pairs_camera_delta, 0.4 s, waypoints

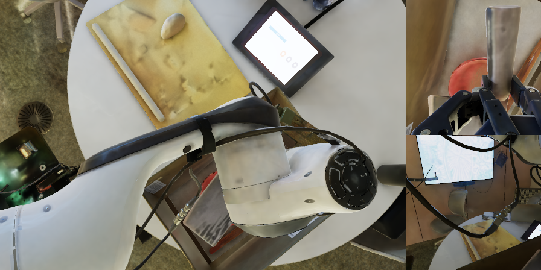R 146 89 627, -5 13 99, 81 59 -3, 29. Camera 933, 5 -12 -99

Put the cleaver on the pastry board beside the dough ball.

position x=-76 y=-99 z=+2 rotation rx=+2.0 ry=-3.3 rz=-29.6 grip=-29
